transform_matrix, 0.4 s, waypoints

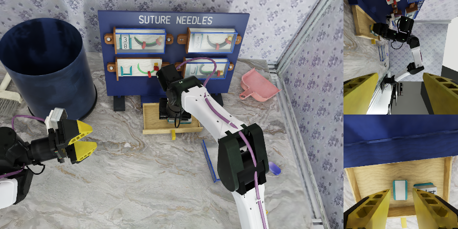R 474 -106 37, 26 -1 -97, -3 -100 1, 40. L 307 130 198, 29 -96 0, 1 0 100, 85. Camera -1 2 841, 51 -11 -85, -4 -99 11
right matrix: 0.966 -0.030 0.258 0.474 -0.027 -1.000 -0.013 -0.106 0.258 0.006 -0.966 0.037; gripper: 0.040
left matrix: 0.958 0.012 0.288 0.307 0.288 0.001 -0.958 0.130 -0.012 1.000 -0.003 0.198; gripper: 0.085

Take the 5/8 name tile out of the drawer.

right matrix: 0.962 -0.021 0.272 0.476 -0.020 -1.000 -0.005 -0.104 0.272 -0.001 -0.962 0.032; gripper: 0.039
left matrix: 0.958 0.013 0.288 0.306 0.288 0.000 -0.958 0.130 -0.012 1.000 -0.003 0.198
